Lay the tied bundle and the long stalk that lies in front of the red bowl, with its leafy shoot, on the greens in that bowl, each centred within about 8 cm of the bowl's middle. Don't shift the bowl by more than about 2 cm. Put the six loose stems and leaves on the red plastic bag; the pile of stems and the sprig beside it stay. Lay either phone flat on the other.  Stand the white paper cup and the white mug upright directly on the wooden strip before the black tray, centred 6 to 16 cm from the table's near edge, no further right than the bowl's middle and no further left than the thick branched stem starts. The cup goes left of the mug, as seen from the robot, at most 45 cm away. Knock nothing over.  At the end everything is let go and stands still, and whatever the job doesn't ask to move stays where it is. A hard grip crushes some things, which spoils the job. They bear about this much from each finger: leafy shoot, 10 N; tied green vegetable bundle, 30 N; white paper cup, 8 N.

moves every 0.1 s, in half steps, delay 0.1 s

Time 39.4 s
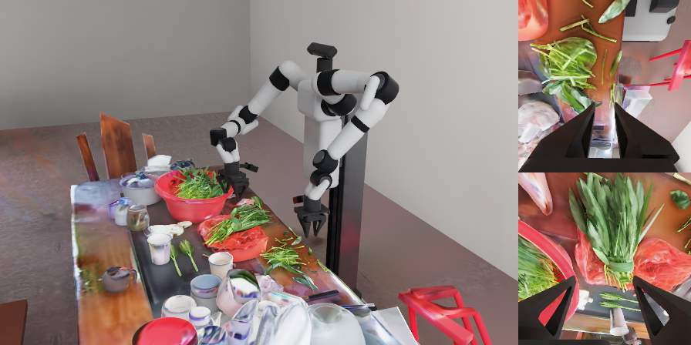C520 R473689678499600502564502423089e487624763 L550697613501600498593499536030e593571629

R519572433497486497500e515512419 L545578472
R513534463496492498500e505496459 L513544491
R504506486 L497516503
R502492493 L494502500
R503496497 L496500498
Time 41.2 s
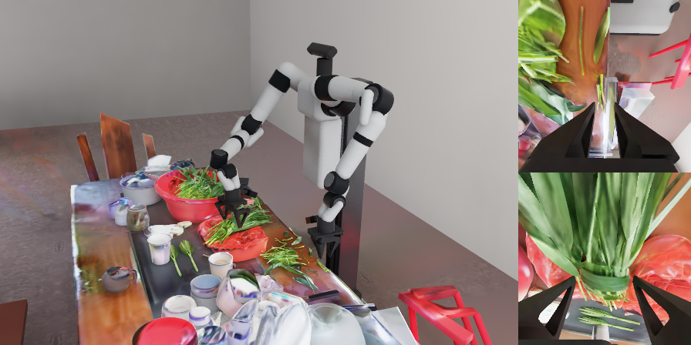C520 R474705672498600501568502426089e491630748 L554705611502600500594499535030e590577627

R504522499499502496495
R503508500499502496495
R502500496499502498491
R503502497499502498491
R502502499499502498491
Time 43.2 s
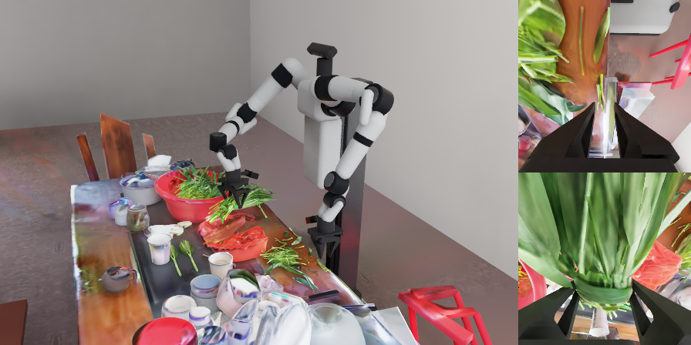C520 R475682670501600499567498426066e484617753 L554705611502600500594499535030e590577627

R495500504
R497502505
R498500504
R498500504
hold
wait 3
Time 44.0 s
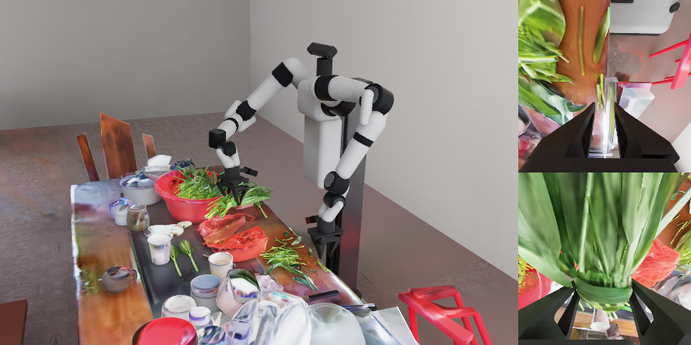C520 R475682671501600499567499426067e483614754 L554705611502600500594499535030e590577627

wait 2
R479472518500504500500
R459446538500508500500
R423434566501512502500e479422552
R401434585500514503500e481414558
R392458598498514501500
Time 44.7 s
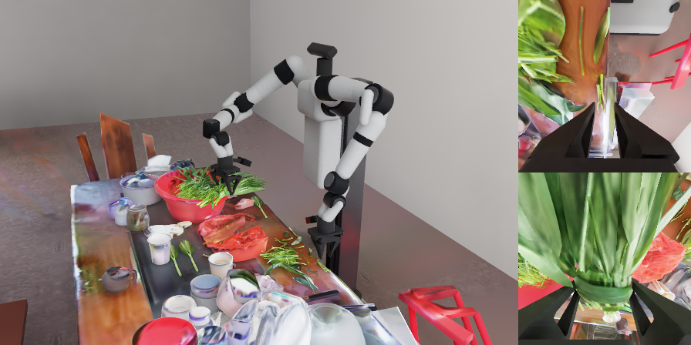C520 R463671682500600501563501422067e481606761 L554705611502600500594499535030e590577627

R391488604499516498500
R391502604499516498500
R394504601499514498500
R400506599497514497500
R403508599497514497500
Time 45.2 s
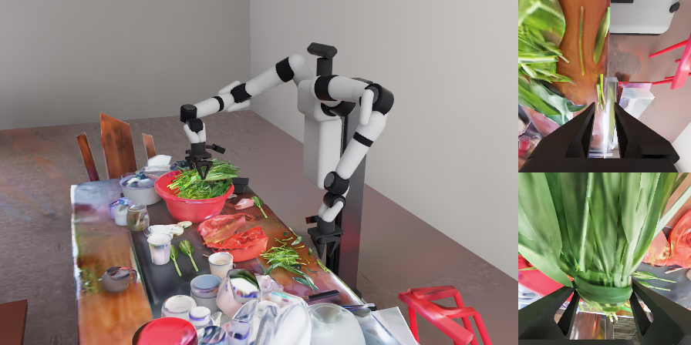C520 R435669709499600501553501415067e480601769 L554705611502600500594499535030e590577627

R422530581497512497500
R445552558497510497500
R489572515496502493500
R511574491495498491500e505540472
R514558483495498494500
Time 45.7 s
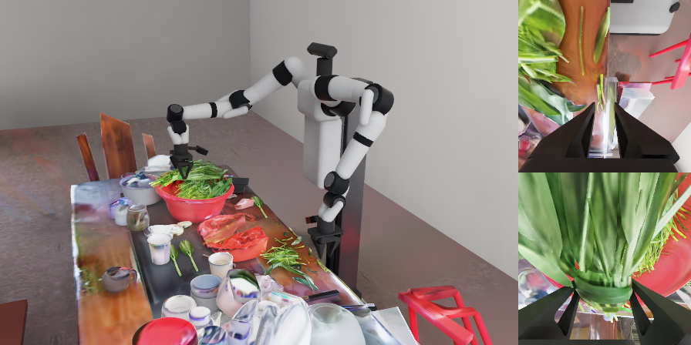C520 R421681724499600502547503412067e479609765 L554705611502600500594499535030e590577627

R508544488
R506526492496500498524
R509516495496500495524
R507506496496500495515e499494498
R506500495e499492498
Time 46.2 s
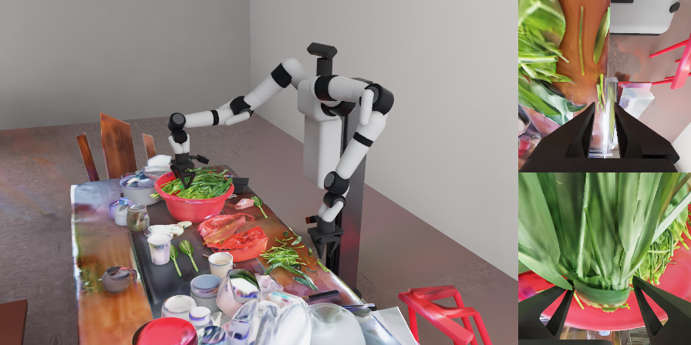C520 R421686723499600501547501412089e480613763 L554705611502600500594499535030e590577627

R505500496
hold
hold
hold
hold
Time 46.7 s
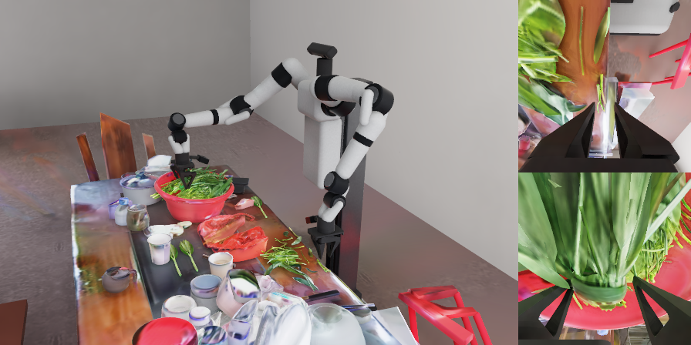C520 R422686722500600500547500412089e480610764 L554705611502600500594499535030e590577627

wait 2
R502466499
R500430500
R528408505503484503495
R560408509502470506495e506408587
R597450517502458506491e518438601
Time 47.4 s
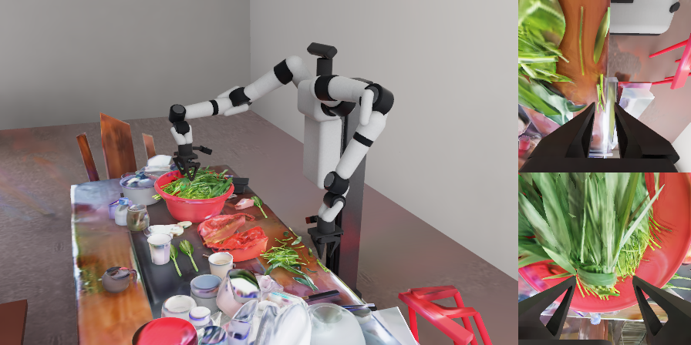C520 R432672720502600499558498419084e480603772 L554705611502600500594499535030e590577627

R613482521501452504491
R632504516500448500491
R642516512500448497491
R641514511502446499491
R638512511502446499491
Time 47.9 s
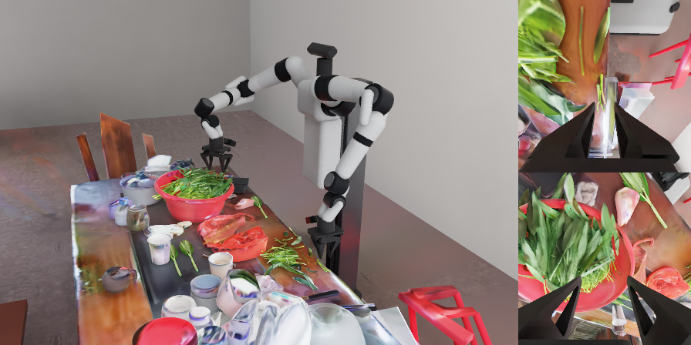C520 R467670722499600499591500458065e486600790 L554705611502600500594499535030e590577627

R638518508502444499491e515514524
R638524508502440499491e513524512
R624550507502440499491
R608578503499444498491
R587606499500450494491
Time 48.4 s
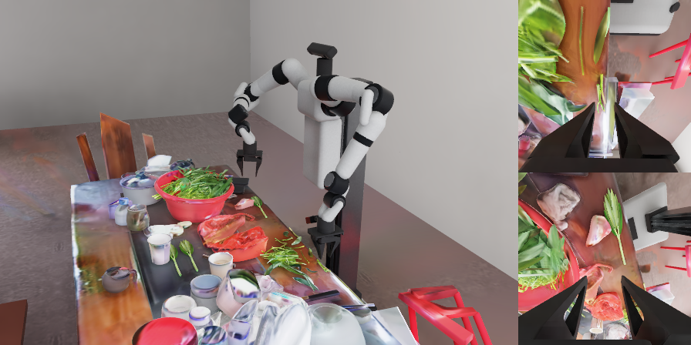C520 R493681724497600501600503503049e488604792 L554705611502600500594499535030e590577627

R571614494499450496491
R541602489497464500491e471436430
R499582498500478506491e476456439
R474542488497492508491
R494522487497498503491
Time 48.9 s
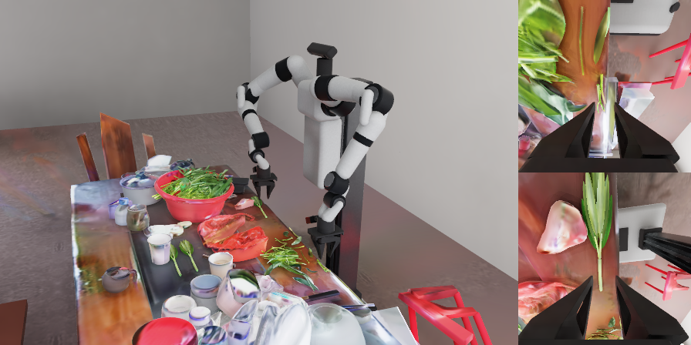C520 R501703724498600501597501525029e486603783 L554705611502600500594499535030e590577627

R509518498499498498493
R507518499e492482475
R504510499e493478477
R493498492
R491496489
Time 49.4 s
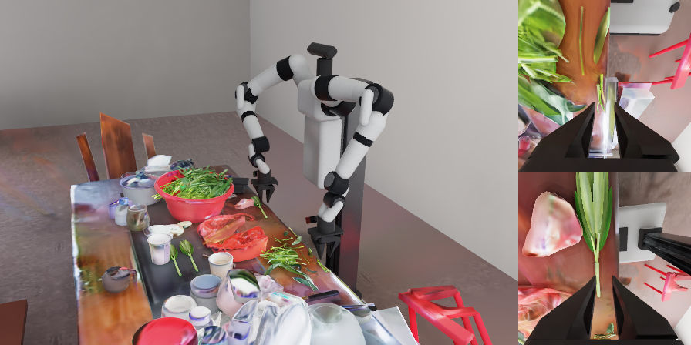C520 R504706725501600501596499526024e485602780 L554705611502600500594499535030e590577627

R493498492
R493498492
R495498494
R495498494
R496498495
hold
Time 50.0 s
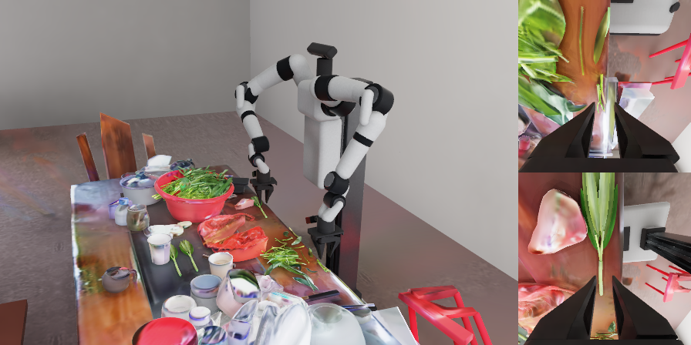C520 R503706724500600500596500526024e485602779 L554705611502600500594499535030e590577627

hold
hold
R496524498500504500500
R492546497500508500500
R498546501502506499500
R510532502e495496470
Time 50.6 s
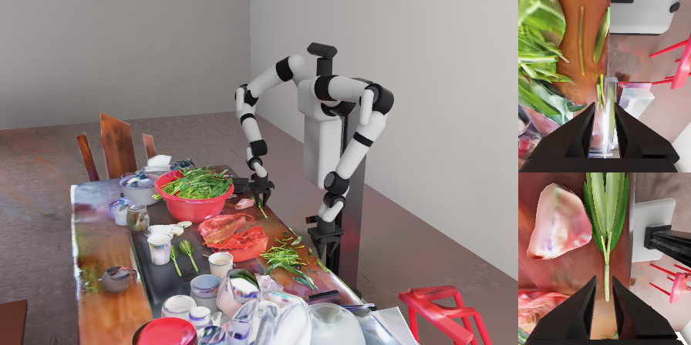C520 R501712724499600501597501523024e485604778 L554705611502600500594499535030e590577627

R507520499e493480467
R501512504
R496506501501500502495
R500504506500500500495
R501504504500500500492
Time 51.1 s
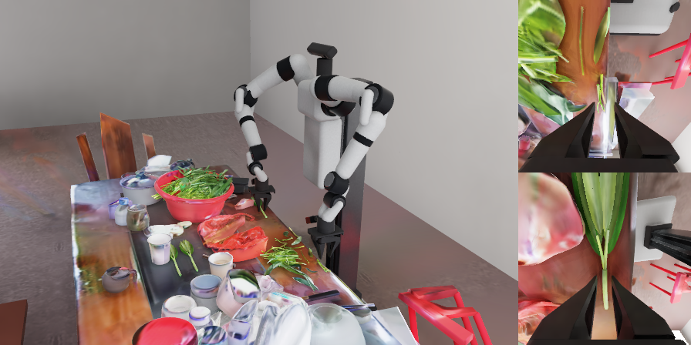C520 R501714722500600500597500523019e485603774 L554705611502600500594499535030e590577627

R502504506500500500492
R505504506502500499493e499494496
R507502508502500499495e499494496
R507504508502500499495
R507502508502500499495
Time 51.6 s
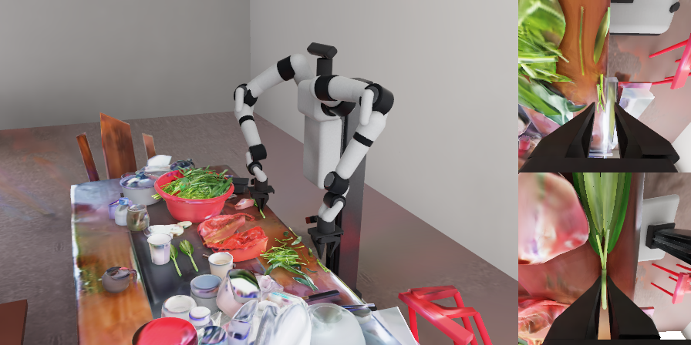C520 R500714722498600499597502523007e484602773 L554705611502600500594499535030e590577627

R508502506502500499495
R508504506502500499495
R507504508502500499495
R515490511503504497506
R525476513503510497500
R519456510502510499500
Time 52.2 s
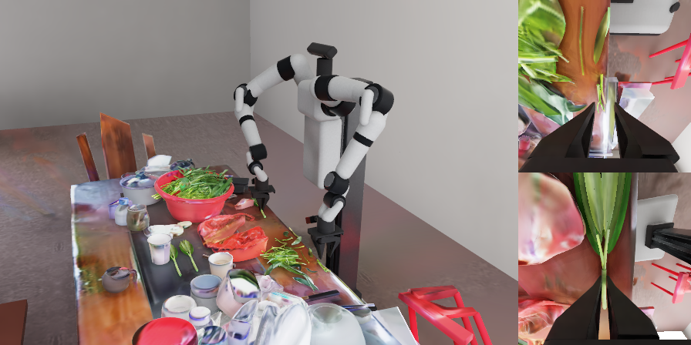C520 R504713724501600501598499520007e485600774 L554705611502600500594499535030e590577627

R503442503498508501500e498448513
R488414495497506505500e500424513
R486398496498502504500
R490410501
R482426494
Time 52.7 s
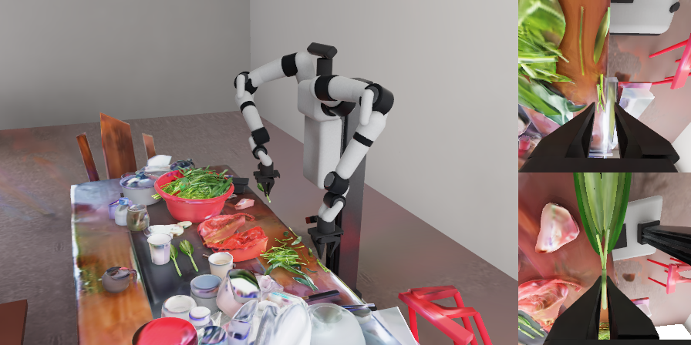C520 R506694724500600500599500517007e485589778 L554705611502600500594499535030e590577627

R492458497
R495482497
R496494498
R497496497
R497496497
R497496497
R497496497
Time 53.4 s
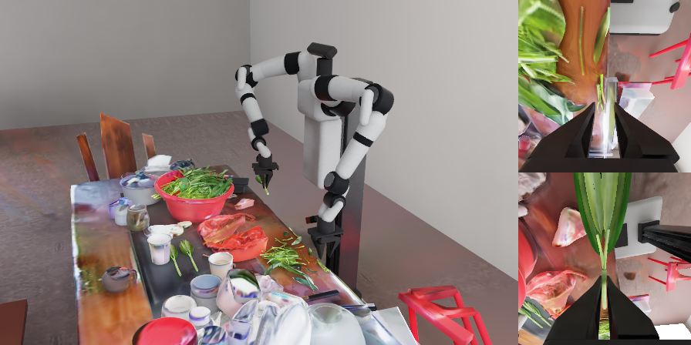C520 R505689724500600500599500516007e486583780 L554705611502600500594499535030e590577627

R496496498
hold
hold
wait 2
R485472497501520502500
R469444495501538502500
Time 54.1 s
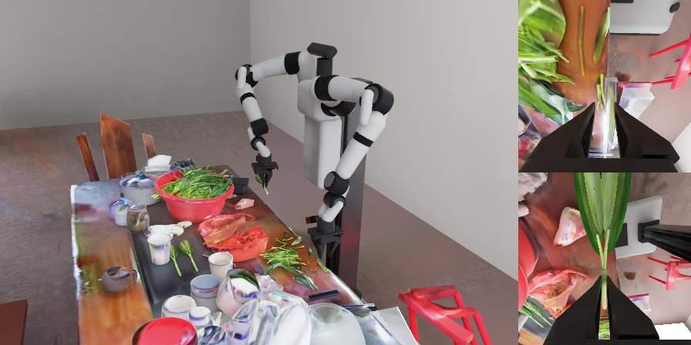C520 R505687724502600501599498510007e487581781 L554705611502600500594499535030e590577627

R429428487498556507500
R409430489500568506500
R375456483500568506500
R358482479501562504500
R357500481501558504500
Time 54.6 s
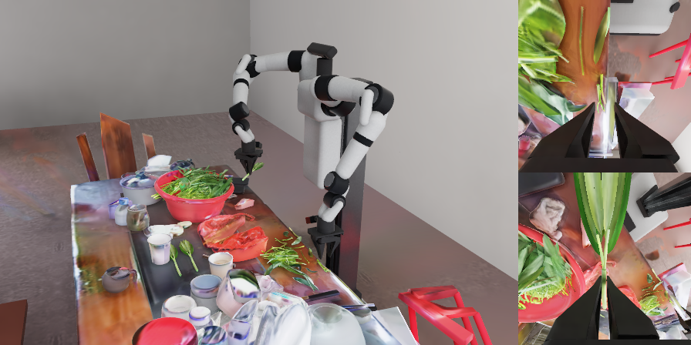C520 R480672720501600500590499456007e488574783 L554705611502600500594499535030e590577627

R370506475501556502500e477534470
R373512475501556502500e473544462
R375516481503556500500
R378518481503556497500
R374514473502556499500
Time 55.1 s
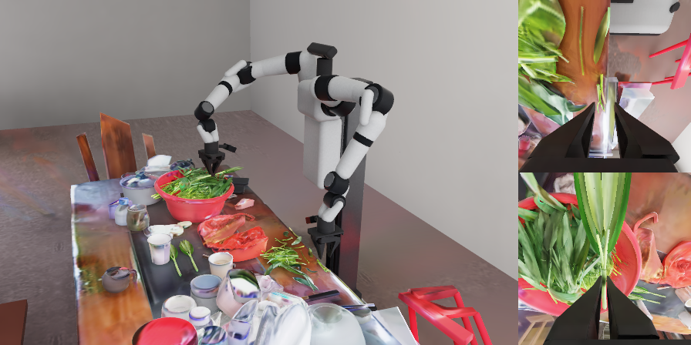C520 R445672715500600499555499416007e484581773 L554705611502600500594499535030e590577627

R405536476503542500500
R438562482503528497500
R481582490503510497500
R505584493e496562480
R512568495
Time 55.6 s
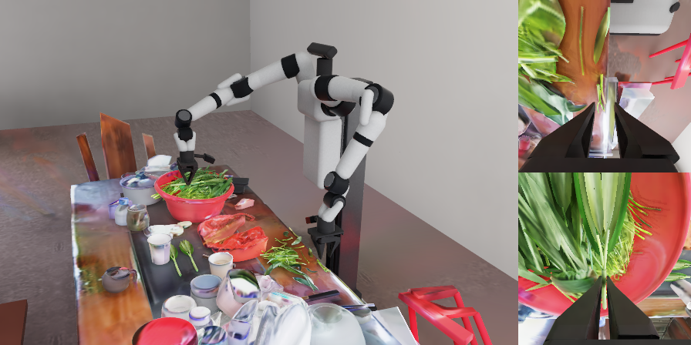C520 R428684712499600500534500406007e481592759 L554705611502600500594499535030e590577627

R510554497
R507530496500500497514
R502512496500500500510
R503506500502500499506
R503508503
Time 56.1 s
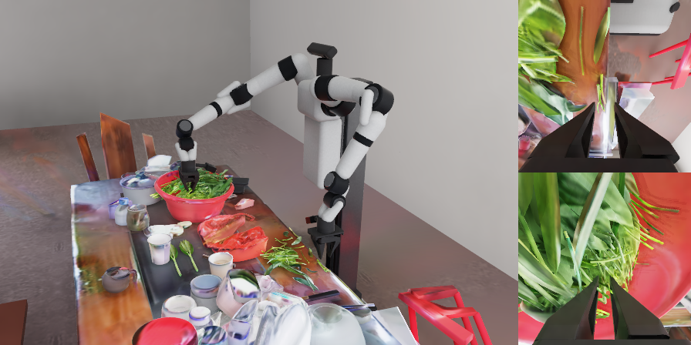C520 R429690711500600499534499406017e480598757 L554705611502600500594499535030e590577627

R503508503
R504508502
R503506500
R501504502
hold
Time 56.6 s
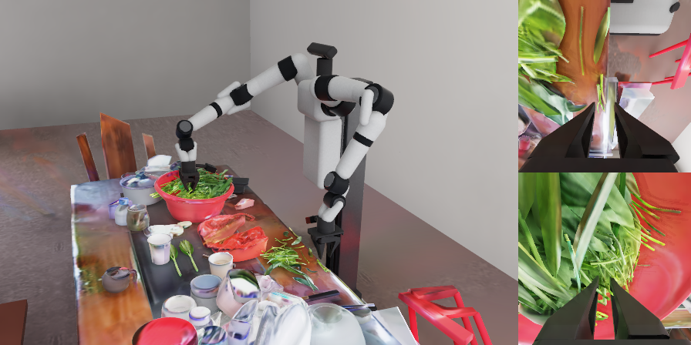C520 R430691711501600500534500406017e480597758 L554705611502600500594499535030e590577627

hold
hold
R498462501498504501500
R500424500498508501500
R501386523497514503540
R504370547494520505540
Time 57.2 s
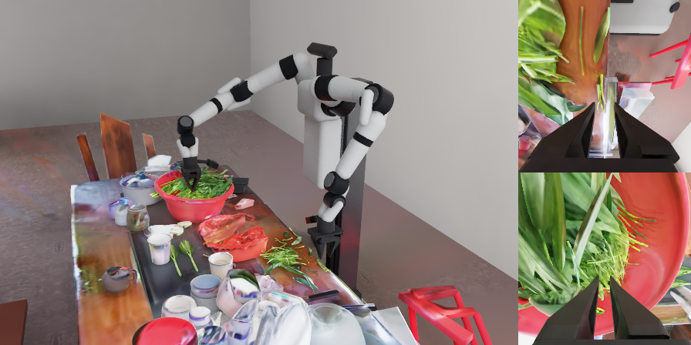C520 R433679710502600497530496405030e482591766 L554705611502600500594499535030e590577627

R529422599497520503540
R548472633498520504540
R567504646497520500528e559460639
R566502638494520500513e570466627
R561498632493520501500
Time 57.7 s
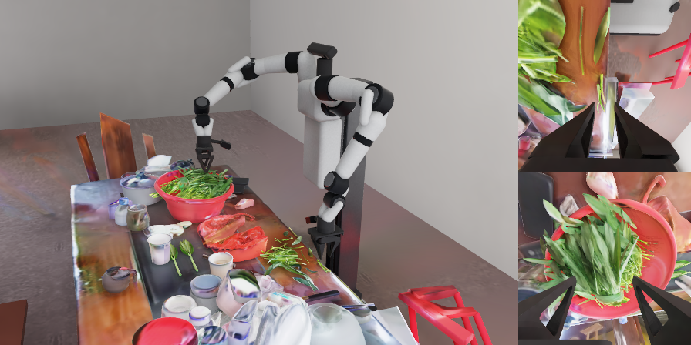C520 R446670737500600492515492401089e493575793 L554705611502600500594499535030e590577627

R569504639496520498500
R566504633494520500500
R563506625494520502500
R558540614494520502500
R555572601493522501500
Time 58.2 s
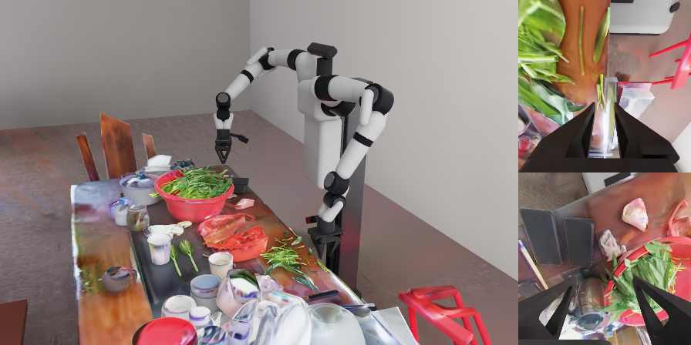C520 R462675770498599488499488401089e509570811 L554705611502600500594499535030e590577627

R543602569493518498500
R536618545496516495500
R517602520497508497500
R514586498e468558496
R505554493e480542498
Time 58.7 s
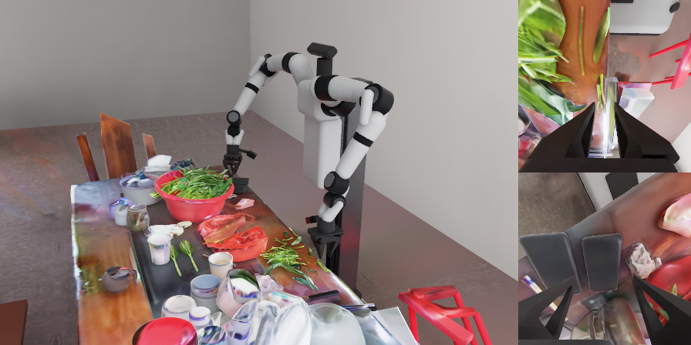C520 R469701780498599485489485402089e508578813 L554705611502600500594499535030e590577627

R505534496
R503520500
R498516501
R499508496
R497502497
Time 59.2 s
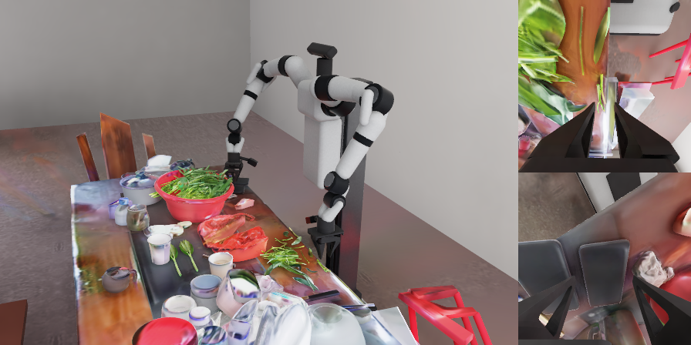C520 R470706780499599485488485402089e506583813 L554705611502600500594499535030e590577627

R496500498
R496500498
R497498497
R497498497
R497498497
hold
R508506493
R515514490
R518524493
R517530496
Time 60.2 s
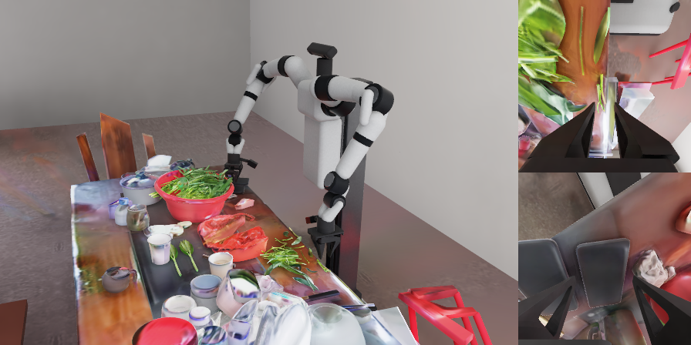C520 R470708779497599485488484402089e505584813 L554705611502600500594499535030e590577627

R511526498
R505518503
R506514498507498499500
R505512493514498498500
R503510497519498497500
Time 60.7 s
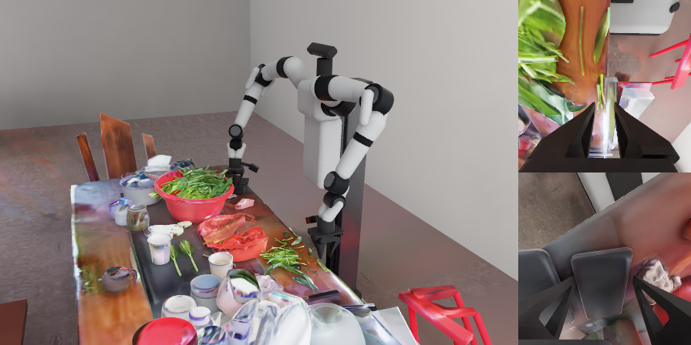C520 R470712779498599489489489401089e503587812 L554705611502600500594499535030e590577627

R505508493517500496500
R503504497511500498500
R504502499
R507500502
R505500503
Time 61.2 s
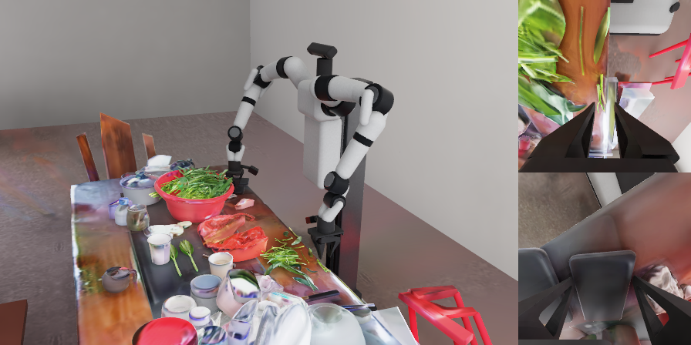C520 R470713778499600496489496401089e502588810 L554705611502600500594499535030e590577627

R505500503
R505500503
R504500502
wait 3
R503502500504500499500
R503504503507500499500
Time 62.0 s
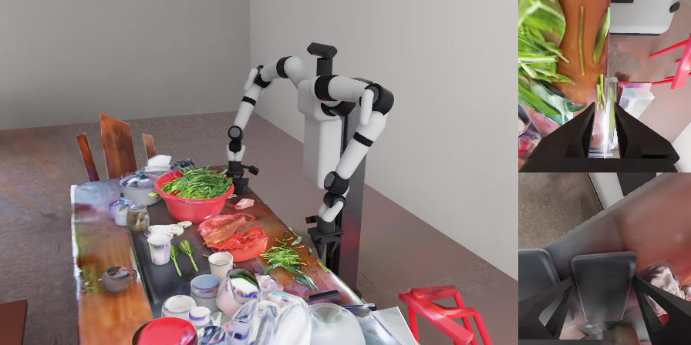C520 R471713779500600498489498401089e502588810 L554705611502600500594499535030e590577627

R500502500504500499492
R498502501503500500492
R498500501501500502485
R498500504501500502485
R500500503500500500492
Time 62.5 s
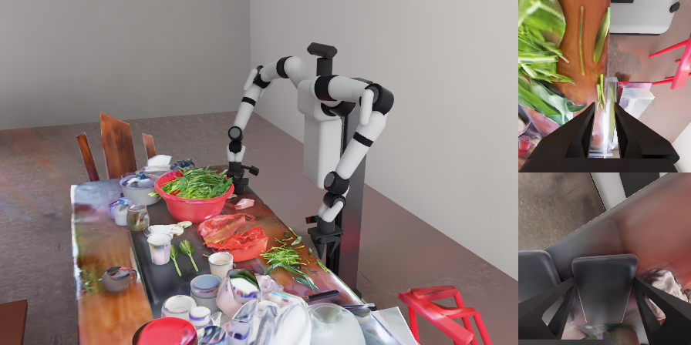C520 R472714778500600500489500401084e502588810 L554705611502600500594499535030e590577627

R498500504502502499492
R497470503500502500492
R498440501
R494452500
R490480506
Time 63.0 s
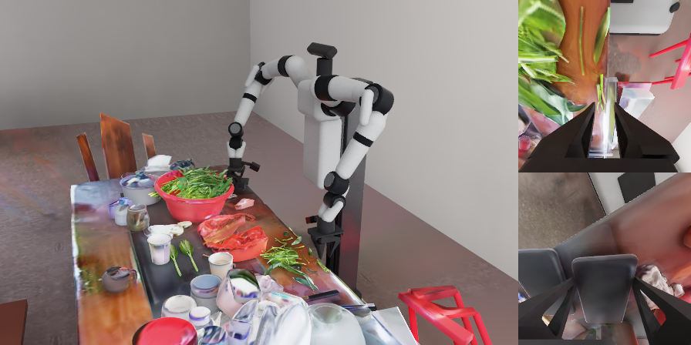C520 R471706777500600499489499401084e504584811 L554705611502600500594499535030e590577627

R500498506
R501500504
R501500504
R501500504
R501500504
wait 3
R506500534
R509500569
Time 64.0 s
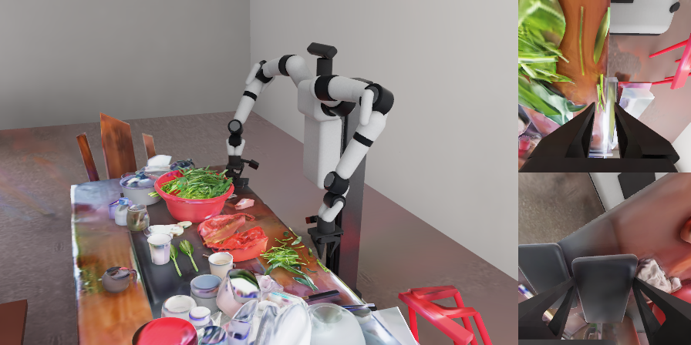C520 R472706779500600499489499401084e505582812 L554705611502600500594499535030e590577627

R511500611501498502490
R511498630
R512510600
R509522566
R504524520
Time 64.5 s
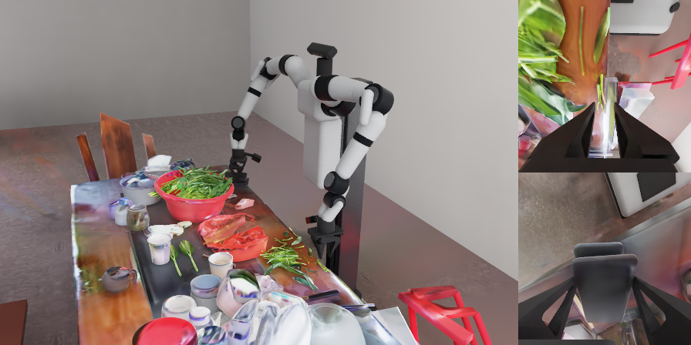C520 R475707806500600502489502401084e510580815 L554705611502600500594499535030e590577627

R502520496
R494514487
R491510492
R490504495498498501514
R490502495498498501507
